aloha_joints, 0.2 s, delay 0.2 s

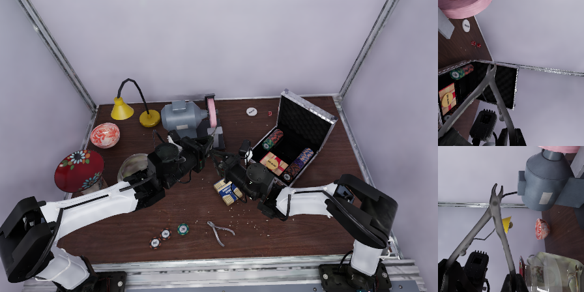R joints 54 110 54 57 11 88, 338 18 205, 73 68 1, 4 -3 -100, 6. L joints -51 93 61 23 -11 -95, 347 27 266, 76 -63 -17, 17 -6 98, 8. Camera -90 -2 882, 56 0 -83, -3 -100 -2
[-0.884, 1.621, 1.058, 0.393, -0.194, -1.665, 0.09, 0.951, 1.912, 0.939, 0.990, 0.199, 1.531, 0.06]

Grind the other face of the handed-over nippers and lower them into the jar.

[-0.882, 1.618, 1.057, 0.396, -0.185, -1.664, 0.00, 0.952, 1.912, 0.938, 0.990, 0.199, 1.531, 0.37]
